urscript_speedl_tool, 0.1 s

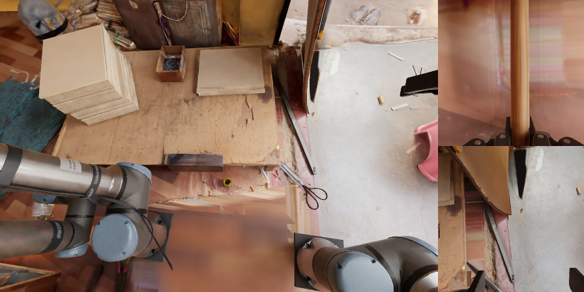R 399 342 244, 8 89 46, 99 -1 -15, 87. L -564 860 109, 1 100 6, 99 0 -11, 18. Camera 886, -6 92 38, 100 7 0

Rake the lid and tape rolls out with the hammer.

speedl(in_tool([0.000, 0.000, 0.000, 0.00, 0.00, 0.00]), a=5) # right
rq_move(0) # right
speedl(in_tool([0.081, -0.001, 0.010, 0.02, 0.00, -0.43]), a=5) # left
rq_move(255) # left
